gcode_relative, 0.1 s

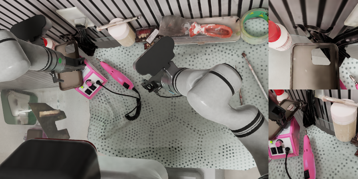R 284 -38 81, 22 52 -83, 70 -67 -24, 40. L 317 188 76, 11 2 -99, 23 -97 1, 3. Camera 140 -201 855, 13 26 -96, 3 -96 -26

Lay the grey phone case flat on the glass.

T1 G91 G1 X-0.1 Y3.3 Z-0.3 A-0.2 B-0.2 C0.2 S40.4
T2 G91 G1 X-3.2 Y1.4 Z4.8 A0.3 B-0.1 C-0.8 S0.0
